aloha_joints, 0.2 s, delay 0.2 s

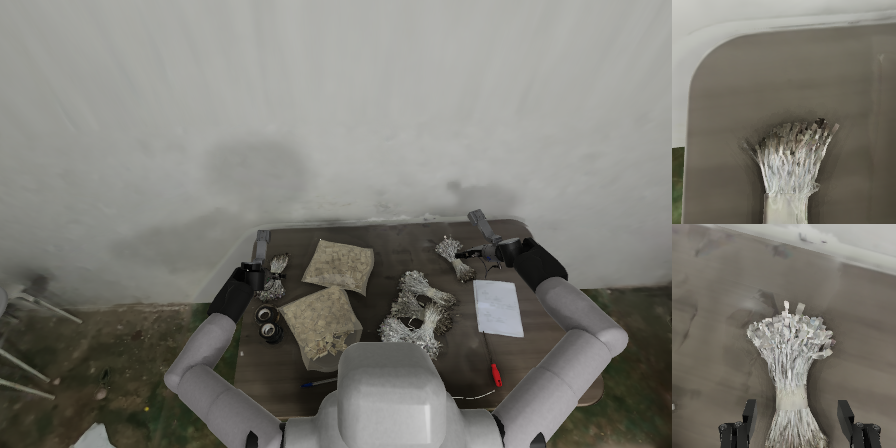R joints 98 55 -124 -64 96 31 12, 619 -386 118, 55 16 -82, 28 -96 0, 66. L joints -60 50 70 -73 -93 47 22, 594 328 51, 50 -5 -87, -9 -100 0, 68. Camera -91 80 1185, 63 0 -78, -3 -100 -3
[-1.042, 0.868, 1.227, -1.267, -1.624, 0.823, 0.387, 0.96, 1.710, 0.953, -2.165, -1.117, 1.674, 0.540, 0.209, 0.93]

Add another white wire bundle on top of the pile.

[-1.036, 0.828, 1.248, -1.211, -1.587, 0.797, 0.362, 0.97, 1.710, 0.953, -2.165, -1.117, 1.674, 0.540, 0.209, 0.93]
